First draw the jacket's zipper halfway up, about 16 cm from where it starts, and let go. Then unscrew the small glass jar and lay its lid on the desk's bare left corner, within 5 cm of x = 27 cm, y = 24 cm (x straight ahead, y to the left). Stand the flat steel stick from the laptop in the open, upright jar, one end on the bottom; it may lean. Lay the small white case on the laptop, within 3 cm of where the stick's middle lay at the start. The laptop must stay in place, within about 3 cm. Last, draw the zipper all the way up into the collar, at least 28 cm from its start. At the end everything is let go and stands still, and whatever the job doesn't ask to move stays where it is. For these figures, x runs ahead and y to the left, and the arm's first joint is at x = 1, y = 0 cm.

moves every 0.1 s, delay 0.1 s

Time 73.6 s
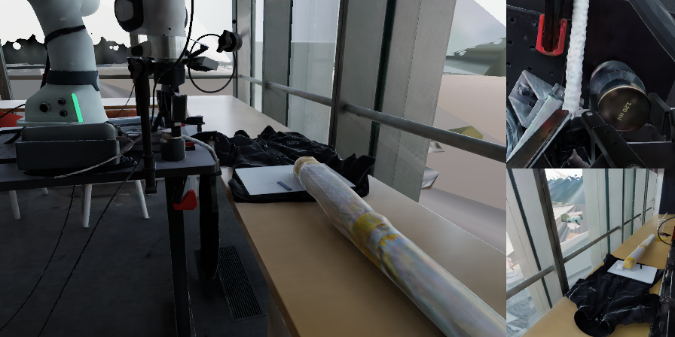C518 R451543453500600501556501417049e403381482

R482515505502465505490
R484514504501474505490
R490509503500482503490
R496505501500486502490
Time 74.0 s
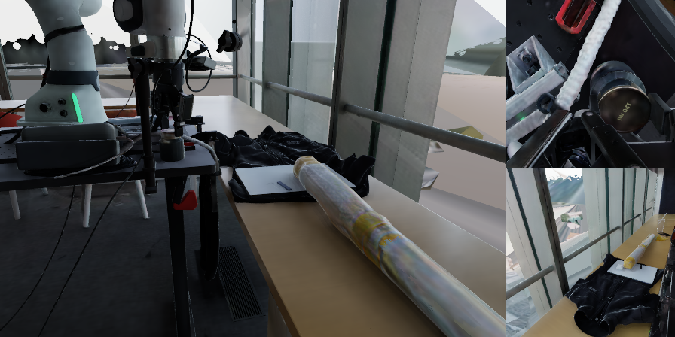C518 R451544453499600501579501439049e403381482

R499502501500491501490
R502500501499494499490
R502497501499496499490
R502494501500497499490
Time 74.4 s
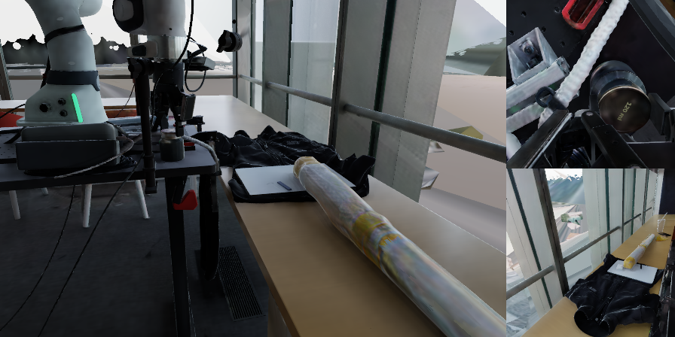C518 R451543453499600500584501445049e403381482

R502490501
R501487501
R500487501
R499488503
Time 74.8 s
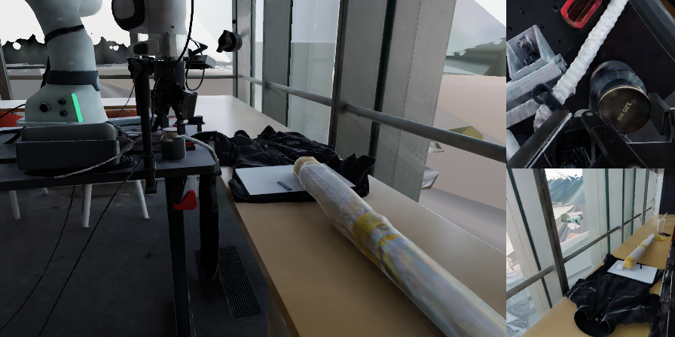C518 R452542453500600499585500448049e402381481

R498491504
R497493504
R497495504
R497496504
